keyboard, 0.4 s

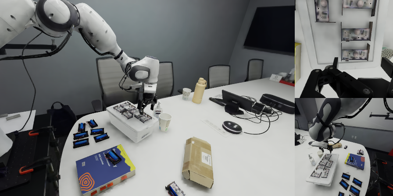R 37 489 774, -1 100 -1, 70 1 71, 88. Camera 664, 4 45 89, 100 -8 0

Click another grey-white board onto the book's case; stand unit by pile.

> d4 f22 s1
